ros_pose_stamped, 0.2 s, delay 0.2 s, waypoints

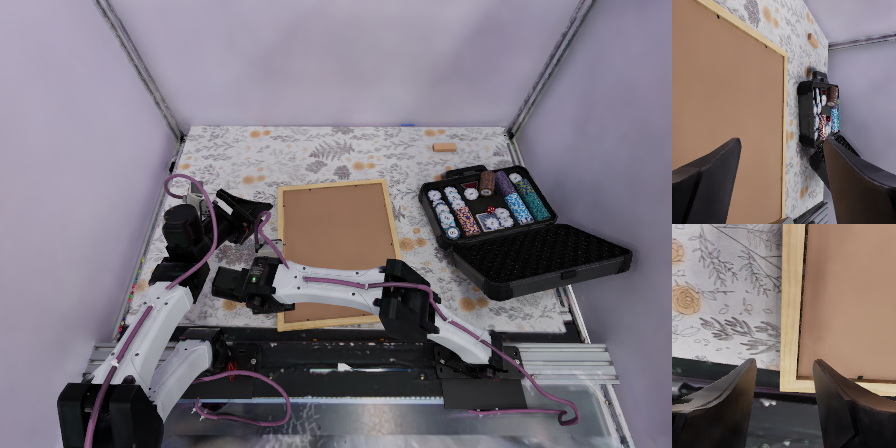R 128 169 60, 40 7 -91, 12 -99 -3, 45. L 297 199 196, 84 -46 -29, 5 -46 89, 64. Camera -121 11 854, 51 2 -86, 0 -100 -2
right_pose: {position: {x: 0.1284, y: 0.1694, z: 0.0601}, orientation: {x: -0.977, y: -0.055, z: -0.206, w: 0.026}}
right_gripper: {position: 0.0446}
left_pose: {position: {x: 0.2972, y: 0.1991, z: 0.1957}, orientation: {x: 0.756, y: 0.268, z: 0.398, w: 0.444}}
left_gripper: {position: 0.0640}

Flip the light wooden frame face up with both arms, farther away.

right_pose: {position: {x: 0.1331, y: 0.1616, z: 0.0525}, orientation: {x: -0.975, y: -0.050, z: -0.218, w: 0.006}}
right_gripper: {position: 0.0452}
left_pose: {position: {x: 0.2972, y: 0.1991, z: 0.1957}, orientation: {x: 0.758, y: 0.272, z: 0.394, w: 0.443}}
left_gripper: {position: 0.0636}
